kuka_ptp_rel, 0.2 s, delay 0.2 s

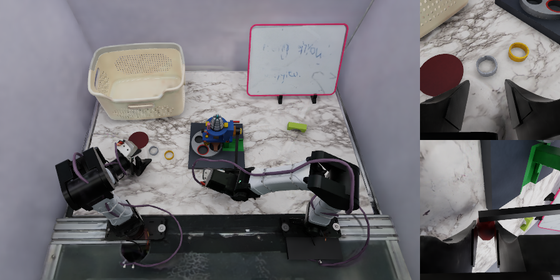R joints 73 97 48 -26 38 -21, 193 -76 40, 64 -1 -77, 77 -5 64, 24. L joints 31 91 14 33 69 43, 277 303 35, 70 -66 -26, -69 -73 -1, 57. Camera -168 55 940, 49 -1 -87, -1 -100 1

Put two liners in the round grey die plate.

R: PTP_REL {A1 -0.08, A2 -0.15, A3 -0.18, A4 0.09, A5 -0.02, A6 -0.09}
R: GRIP(0.0)
L: PTP_REL {A1 -0.03, A2 0.06, A3 0.01, A4 0.14, A5 -0.02, A6 -0.06}
